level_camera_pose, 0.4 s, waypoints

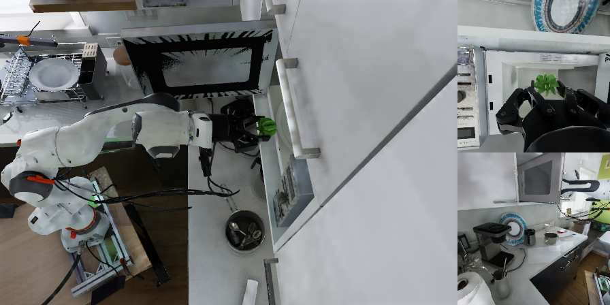R 107 696 435, 95 26 16, -17 0 99, 60. Camera 1315, 1 89 46, 100 -1 0
R527674359595526516483500599060

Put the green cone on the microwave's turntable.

R540674360595526516484500599020
